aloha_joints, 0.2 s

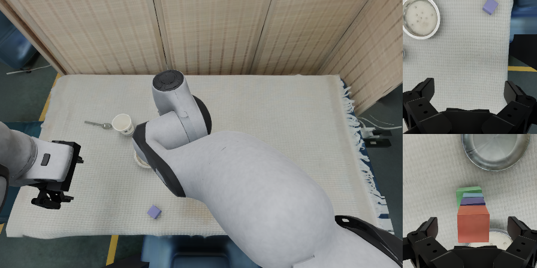R joints 13 20 15 -116 -7 135 87, 532 22 148, 0 0 -100, -98 18 0, 85. L joints 1 -41 0 -153 0 113 45, 332 256 319, 2 -1 -100, -100 -2 -2, 85. Camera 240 -74 858, 40 3 -91, 7 -100 0
[0.018, -0.724, 0.007, -2.673, -0.007, 1.965, 0.785, 1.00, 0.231, 0.343, 0.255, -2.024, -0.117, 2.352, 1.515, 1.00]

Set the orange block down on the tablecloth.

[0.018, -0.724, 0.007, -2.673, -0.007, 1.965, 0.785, 1.00, 0.232, 0.343, 0.255, -2.024, -0.117, 2.352, 1.515, 0.53]
